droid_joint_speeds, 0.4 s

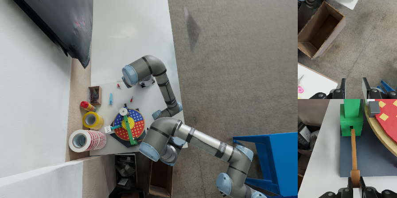R joints 7 -109 -116 -53 61 107, 201 210 50, 49 -5 -87, -14 -99 -2, 13. L joints 37 -68 -98 -104 91 -153, -89 640 391, 0 -1 -100, -99 -17 0, 29. Camera 219 244 1429, -11 -24 -96, -91 42 0

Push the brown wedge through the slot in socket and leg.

[-0.01, -0.02, 0.00, 0.03, 0.00, -0.01, 1.00, 0.00, 0.00, 0.00, 0.00, 0.00, 0.00, 0.67]
